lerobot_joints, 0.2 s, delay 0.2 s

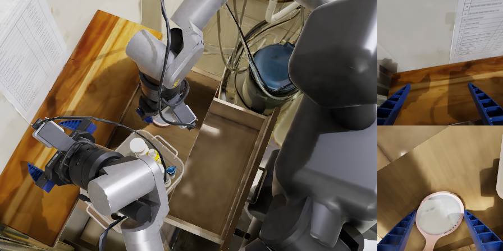R joints -107 -33 95 -84 78 -68 8, 384 -5 -16, 0 0 -100, 44 90 0, 81. L joints -38 51 -9 -122 -145 -83 -122, 535 227 148, 81 -10 -57, -14 -99 -2, 102. Camera 146 366 1112, 13 -30 -95, -91 -41 0
{"right_j1.pos": -106.9, "right_j2.pos": -32.5, "right_j3.pos": 95.5, "right_j4.pos": -83.8, "right_j5.pos": 77.7, "right_j6.pos": -68.1, "right_j7.pos": 8.0, "right_grip.pos": 79, "left_j1.pos": -38.5, "left_j2.pos": 50.6, "left_j3.pos": -8.7, "left_j4.pos": -121.5, "left_j5.pos": -145.4, "left_j6.pos": -83.4, "left_j7.pos": -121.6, "left_grip.pos": 100}

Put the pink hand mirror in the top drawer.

{"right_j1.pos": -108.2, "right_j2.pos": -34.3, "right_j3.pos": 96.3, "right_j4.pos": -90.7, "right_j5.pos": 78.7, "right_j6.pos": -67.1, "right_j7.pos": 16.9, "right_grip.pos": 94, "left_j1.pos": -38.5, "left_j2.pos": 50.6, "left_j3.pos": -8.7, "left_j4.pos": -121.5, "left_j5.pos": -145.4, "left_j6.pos": -83.4, "left_j7.pos": -121.6, "left_grip.pos": 100}
